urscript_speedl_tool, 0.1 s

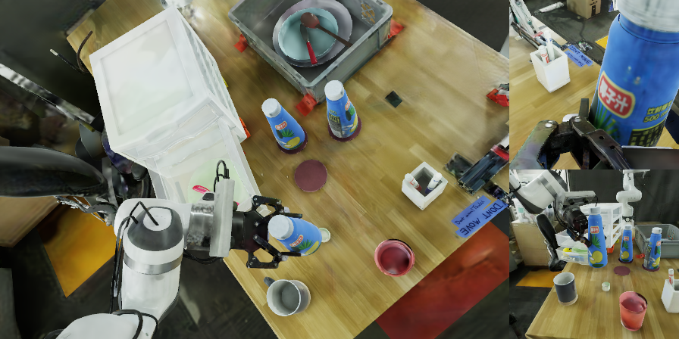R -168 744 102, 88 48 -6, -7 1 -100, 67. Camera 979, -32 90 30, 94 33 0

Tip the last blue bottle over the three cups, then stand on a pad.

speedl(in_tool([0.000, 0.000, 0.000, 0.00, 0.00, 0.00]), a=5)
rq_move(171)
